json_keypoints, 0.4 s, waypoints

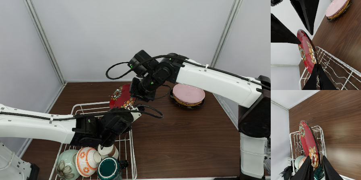R 279 9 254, 43 38 -82, -5 -89 -44, 30. L 233 60 205, 90 -22 -38, -44 -48 -76, 4. Camera -170 11 657, 77 0 -63, -1 -100 -1
{"right": {"points": [228.0, -36.4, 352.5, 280.6, 32.0, 265.4, 278.1, -13.0, 243.1]}, "left": {"points": [125.8, 87.3, 250.6, 228.2, 54.8, 195.8, 238.7, 66.1, 213.7]}}

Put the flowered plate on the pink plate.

{"right": {"points": [230.6, -35.5, 349.3, 282.8, 32.2, 261.3, 279.2, -13.9, 238.7]}, "left": {"points": [126.3, 87.4, 250.9, 229.1, 55.7, 197.0, 238.1, 65.2, 212.1]}}
